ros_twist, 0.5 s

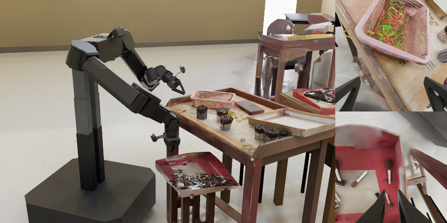R 409 -77 -163, 0 0 -100, -57 82 0, 19. L 368 224 65, 78 -3 -63, 27 -89 37, 99. Camera 998 -1725 695, -33 88 -34, 94 35 0

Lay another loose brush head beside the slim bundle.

right_twist: {linear: {x: 0.006, y: -0.006, z: -0.034}, angular: {x: 0.00, y: 0.00, z: 0.00}}
right_gripper: {position: 0.019}
left_twist: {linear: {x: 0.000, y: 0.000, z: 0.000}, angular: {x: 0.00, y: 0.00, z: 0.00}}
left_gripper: {position: 0.099}
